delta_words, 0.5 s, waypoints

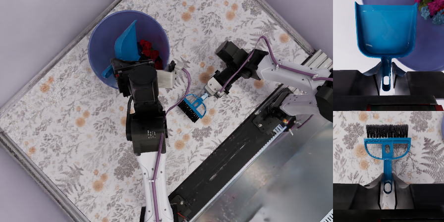R 160 919 109, -60 58 -54, -67 -1 74, 18. L -135 641 153, -34 59 74, 1 78 -62, 21. Camera 970, 0 100 4, 100 0 0

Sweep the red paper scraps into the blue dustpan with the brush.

R right 0 close 18 L left 14 up 25 near 23 tipaway 3 tipright 3 close 21
